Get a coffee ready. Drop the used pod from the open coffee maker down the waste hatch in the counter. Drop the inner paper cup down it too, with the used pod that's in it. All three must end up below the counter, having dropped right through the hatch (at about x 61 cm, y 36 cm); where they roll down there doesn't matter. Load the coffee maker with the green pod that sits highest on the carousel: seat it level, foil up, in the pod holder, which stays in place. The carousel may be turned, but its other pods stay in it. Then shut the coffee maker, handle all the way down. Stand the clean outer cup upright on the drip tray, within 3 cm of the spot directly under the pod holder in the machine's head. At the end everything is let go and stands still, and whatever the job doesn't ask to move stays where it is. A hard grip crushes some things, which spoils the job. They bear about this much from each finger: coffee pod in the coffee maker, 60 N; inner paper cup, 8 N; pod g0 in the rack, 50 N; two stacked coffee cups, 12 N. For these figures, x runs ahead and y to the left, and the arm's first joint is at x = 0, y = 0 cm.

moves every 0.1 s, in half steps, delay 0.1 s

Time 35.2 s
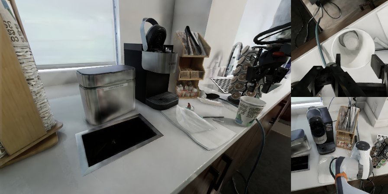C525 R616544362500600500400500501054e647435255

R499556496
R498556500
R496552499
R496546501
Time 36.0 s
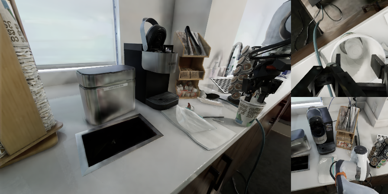C525 R617556361501600498400501501054e644434261

R496522499
R496524499
R496526497
R496522497
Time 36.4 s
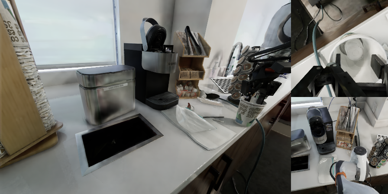C525 R617558361501600498400501500054e644434262

R496516497
R496512497
R496510497
R496510497
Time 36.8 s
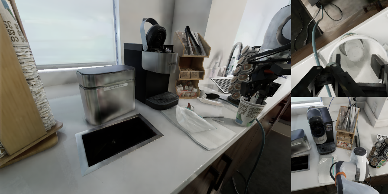C525 R616559361501600498400501500054e643434263

R499510496
R499508494
R499508494
R499506494
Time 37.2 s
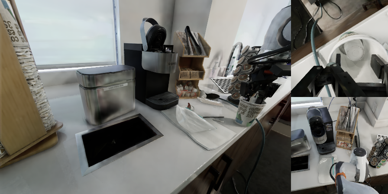C525 R616560362501600500400501500054e643434263

R499488494
R499472494
R499448494
R499426494
R499390492
R499362492
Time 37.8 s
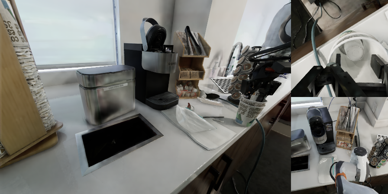C525 R616556362500600500400500501054e645434260

R499344492
R498336489
R498378489
R498422489
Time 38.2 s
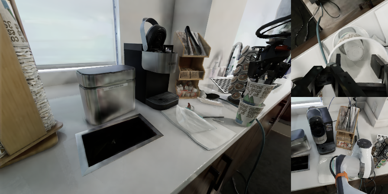C525 R616537363499600501400499500054e648435252

R498462488
R496482487
R496486489
R497484493
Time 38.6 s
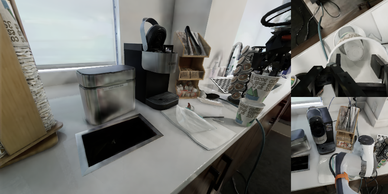C525 R616531362499600501400499500054e649436249

R498486498
R500490500
R500496500
hold
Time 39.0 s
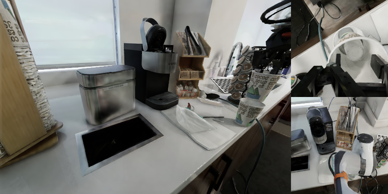C525 R616529361500600500400500499054e649436249

hold
hold
hold
hold
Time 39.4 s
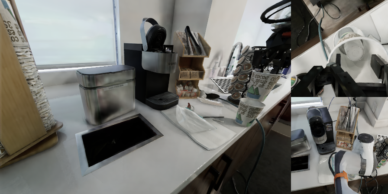C525 R616529361500600500400500501054e649436249

R473502493500498500500
R445500487500494500500
R420500481500492500500
R404502478500492500500
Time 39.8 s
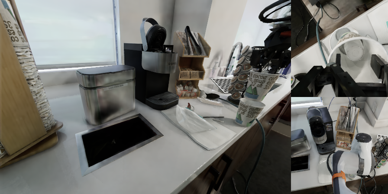C525 R612529360500600500400500500054e648436249

R400502477500492500500
R423504485500494500500
R425504488500492500500
R420502491500492500500
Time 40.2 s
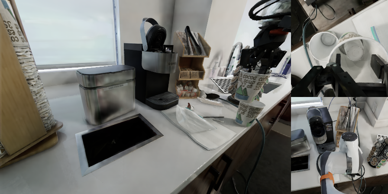C525 R599529356500600500400500496054e647436249

R408502491500492500500
R421502497500494500500
R419502497500494500500
R415502498500492500500
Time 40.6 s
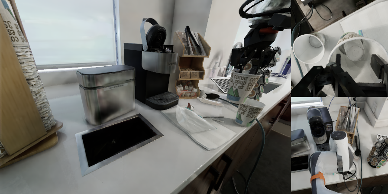C525 R588529353500600500400500492054e646435251

R406502494500492500500
R419502497500494500500
R417502496500494500500
R413502498500492502500
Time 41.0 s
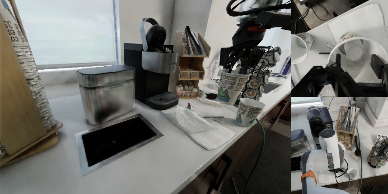C525 R576528350501600499401501489054e643435255

R404502494500492502500
R417502498502494502500
R413504498502494500500
R409504497502492500500
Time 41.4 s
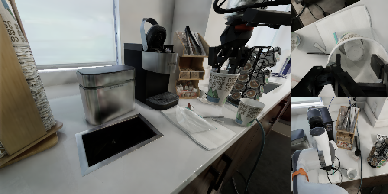C525 R565528347501600499401501485054e639434258

R399504497502492502500
R415506500500494502500
R413508502500494502500
R408510503500492502500
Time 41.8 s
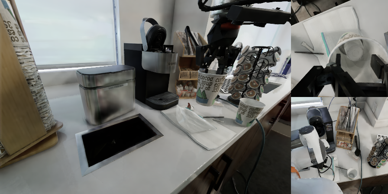C525 R553528345501600499402501482054e635434262

R396510501502492502500
R411510501502494502500
R408512503502494502500
R406514507502492502500
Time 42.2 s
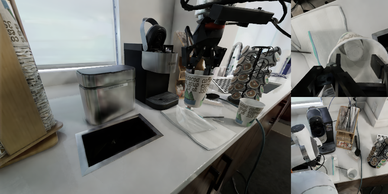C525 R541529343501600499402501478054e630434267

R395514507502492502500
R411514510502494500500
R409518511504492501500
R407520513504492501500
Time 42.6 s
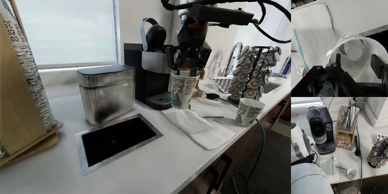C525 R529530341500600498403499475054e623436273

R398520514504490499500
R414518516506492499500
R412520518507492497500
R410522517507492497500
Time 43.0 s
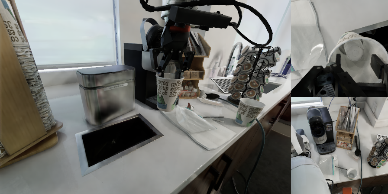C525 R517532340499600497404498472054e616438279

R400522516507490497500
R418520517507492497500
R416524515505492497500
R415526514505492495500
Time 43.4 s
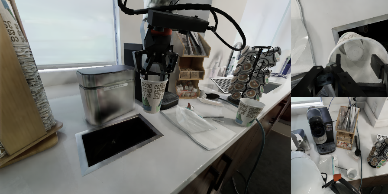C525 R505534339498600497405497468054e609442284

R405526513505492495500
R419524513507492495500
R421538511507494495500
R425552510507494495500
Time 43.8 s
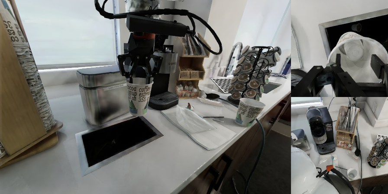C525 R493537338498600497406497465054e601447289

R424560506507494495500
R436554508507494495500
R446554507507496497500
R458552507507496497500
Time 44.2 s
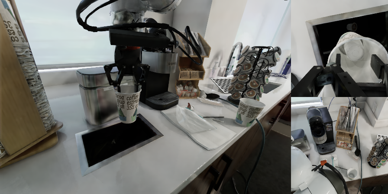C525 R484544337499600497407498463054e593453292

R468548509507496497500
R470544509508498499500
R472538510508498499500
R474534510510498500500
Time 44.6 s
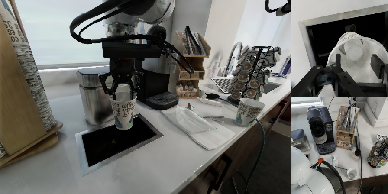C525 R481550336500600495407499463054e590457294

R476530510510498502500
R476528510510496502500
R478528511510496502500
R478528511510496502500
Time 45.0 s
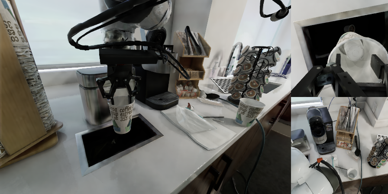C525 R480553335501600495407499463054e588458295

R480524513510498502500
R482520513510498500500
R484516513510498500500
R486512514510498500494
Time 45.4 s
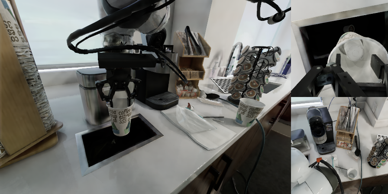C525 R479555335501600495407499463054e587459295

R488512514510498500494
R488510514510496500500
R488510510508498501500
R492510509506498501500
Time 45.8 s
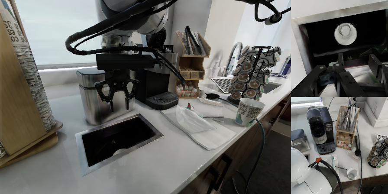C525 R478555336501600497408500462048e586460295

R500500500500500500500
R500500500
hold
hold
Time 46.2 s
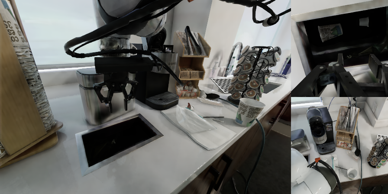C525 R477556336500600499408500462048e586461295

R503498496
R503498496
R505498497
R528484505500494500516
R551472512502488500516
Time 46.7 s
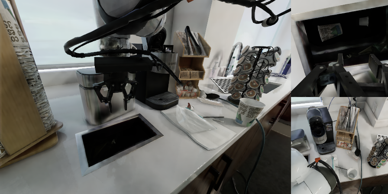C525 R477556337500600499408500462049e586460295

R574456520504482503513
R593446524504476503500
R606440522503474505500
R587454510503478505500
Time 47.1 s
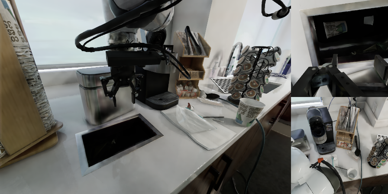C525 R483552341500600501410501456064e590457294

R589456503501478504500
R589458501501476506500
R595456504501474506500
R581464501501478506500
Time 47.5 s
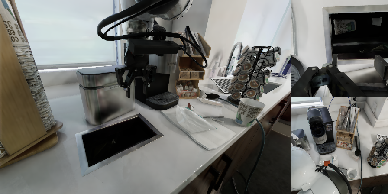C525 R494545345500600503414501449064e598450292

R583462502501478506500
R585460500503476507500
R593458503503474507500
R579466501501478506500
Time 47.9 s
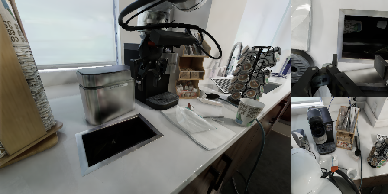C525 R503539349498600505419501441064e606444288

R583464502503478507500
R586464504503478509500
R596462508505478509500
R581470503505482507500
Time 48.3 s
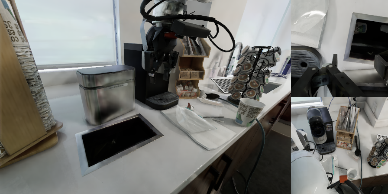C525 R513533352496600506424501435064e613440283

R585470504505482507500
R587472502507482509500
R594470506507480509500
R581476501505484509500
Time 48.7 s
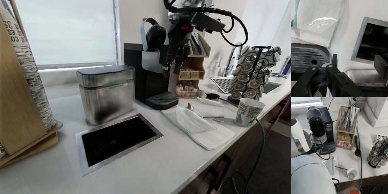C525 R524528355494599508429501430064e620437277

R585476500507486509500
R587476500509486510500
R597476504509486510500
R579482499507488509500
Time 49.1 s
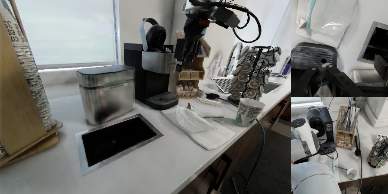C525 R535524358491599510432502427064e627435271

R583482500509488510500
R585484500510490512500
R595482504512490512500
R579488499511490510500
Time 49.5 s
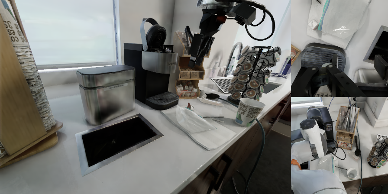C525 R546520361487598514434502425064e634434265

R584488498510492512500
R585488498510494512500
R595488502512494514500
R580492497510494512500
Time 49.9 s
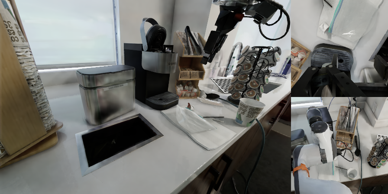C525 R557517364483597517435502424064e640434258

R582492495512496512500
R584494496514496512500
R593494499516498513500
R578498497512498512500
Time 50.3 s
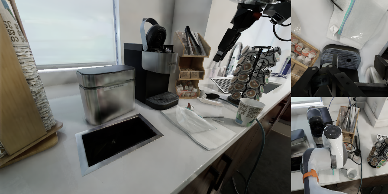C525 R569515366479595522434503425064e646435252

R580496495512498512500
R582496497514498512500
R591494501516500515500
R574498496514498512500
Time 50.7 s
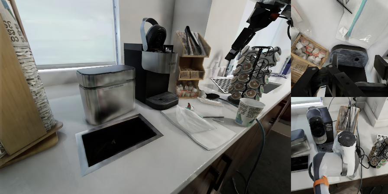C525 R581513368475593526432503427064e652437246

R576496496514498512500
R578496497516500513500
R589494501518500513500
R571498498514500511500
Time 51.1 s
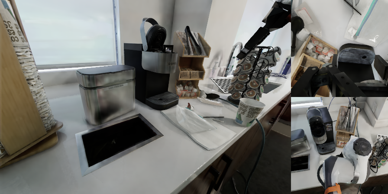C525 R593512370471590532430502429064e656440240

R574496496514500511500
R575496498516500513500
R587494502518500513500
R571496500516498511500
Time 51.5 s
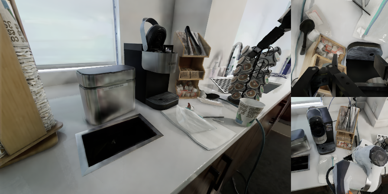C525 R605511372467587537428502431064e660443235

R571494498516498511500
R573494500516500511500
R583492504518500511500
R567496501517500509500
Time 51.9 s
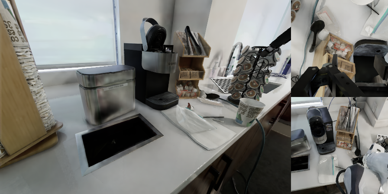C525 R617509374463583542426501433064e664445231

R567494501517500509500
R571492502518500511500
R580492505518500511500
R565494501517500509500
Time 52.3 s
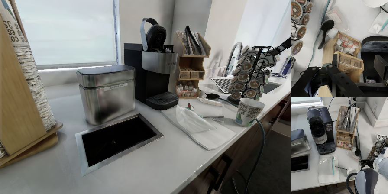C525 R628508376461579547424501435064e667448228

R564490503517500509500
R568486505519500509500
R580486509518502511500
R566486507517500509500
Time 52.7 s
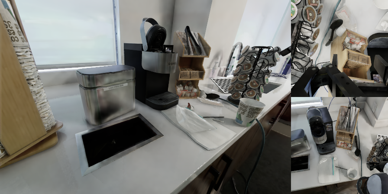C525 R640507378458574552422500437064e670451226

R567484511519502509500
R570482516519502509500
R578482521521504510500
R558484518519502507500
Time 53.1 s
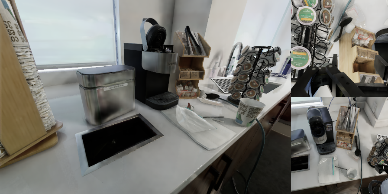C525 R652506380456569557420499440064e673453225

R551488533521504510500
R547492548525508510500
R549494557526510512500
R538496549523508510500
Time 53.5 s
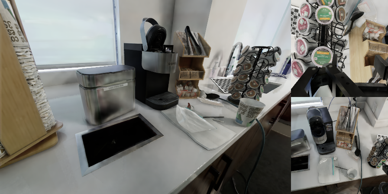C525 R662506385456562565417498445064e677455226

R527500547519508507500
R517498543520508503500
R511498542518508503500
R508500536516508501500
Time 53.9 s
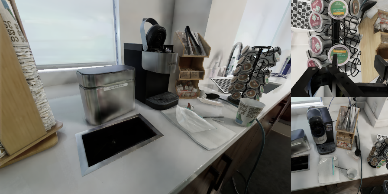C525 R667507391457555571414497450064e683456230

R505502529514506500500
R506502525512504498500
R505502521512504498500
R507502521512504498500
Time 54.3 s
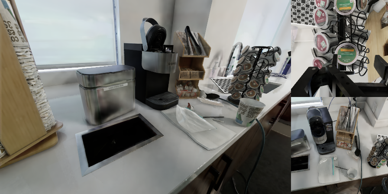C525 R668507396458551575412497453064e686457234

R505500519511504498500
R503500517511504498500
R502498511509502497500
R503496507509500495500
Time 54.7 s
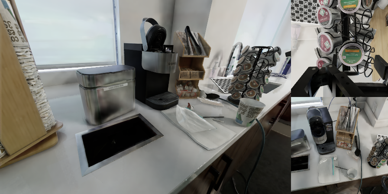C525 R669508399460549577410496456064e688458236

R502496502507500495500
R502494502507500495500
R502494500507498495500
R502494500507498495500
